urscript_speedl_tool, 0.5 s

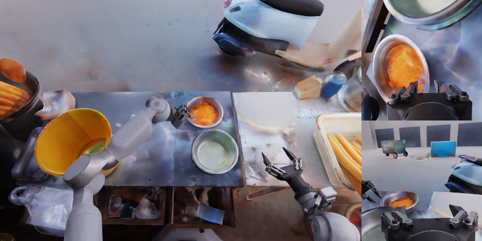R 343 700 261, -22 28 93, 97 2 23, 90. L 11 874 515, 41 85 33, -66 53 -53, 36. Camera 974, -3 86 50, 100 3 0

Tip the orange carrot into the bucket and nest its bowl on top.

speedl(in_tool([0.000, 0.000, 0.000, 0.00, 0.00, 0.00]), a=5) # right
rq_move(0) # right
speedl(in_tool([-0.001, -0.002, 0.099, 0.00, 0.00, 0.00]), a=5) # left
rq_move(153) # left
